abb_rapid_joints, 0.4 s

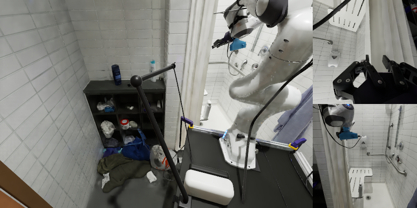R joints -6 -15 19 -134 68 150 -83, 578 180 850, 56 54 -63, -70 72 0, 43. Camera -629 279 1121, 78 24 -58, 29 -96 0
MoveAbsJ [-6.4,-15.1,18.8,-134.1,67.6,150.0,-83.4], vmax, fine, tool0;
g_MoveTo 42.5;

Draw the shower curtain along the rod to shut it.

MoveAbsJ [-6.0,-12.5,19.5,-131.6,67.1,151.4,-82.5], vmax, fine, tool0;
g_MoveTo 41.9;
